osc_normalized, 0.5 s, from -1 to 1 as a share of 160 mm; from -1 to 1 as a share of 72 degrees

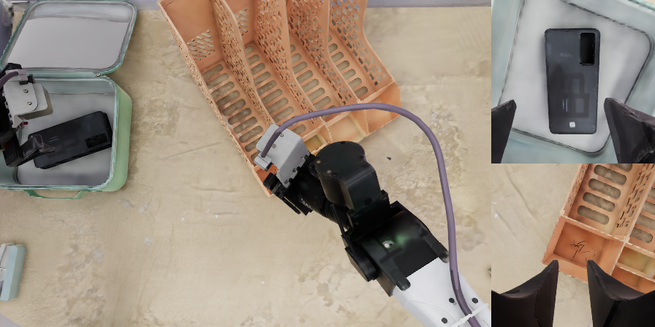R 353 -48 126, 42 59 -69, 81 -59 -1, 29. L 452 383 120, 21 -51 -83, -95 -32 -4, 88. Camera 299 1 713, 13 2 -99, -1 -100 -2

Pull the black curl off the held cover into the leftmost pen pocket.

[-0.103, 0.007, 0.051, 0.003, -0.001, 0.002, 0.36, -0.060, -0.003, 0.070, 0.005, -0.015, 0.000, -1.00]
